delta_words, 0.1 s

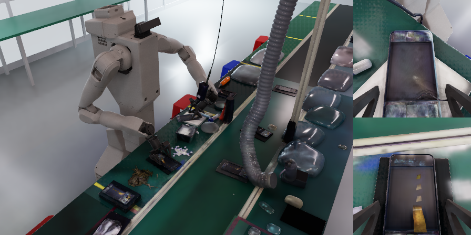R -71 1289 1425, 50 75 -44, -66 0 -76, 89. L 109 1282 1902, -69 71 -11, -16 0 99, 89. Camera 1318, 0 56 83, 100 0 0

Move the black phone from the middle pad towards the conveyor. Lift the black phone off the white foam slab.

R right 2 down 11 away 2 tipaway 0 close 3 L left 2 down 7 near 2 tipaway 0 close 3
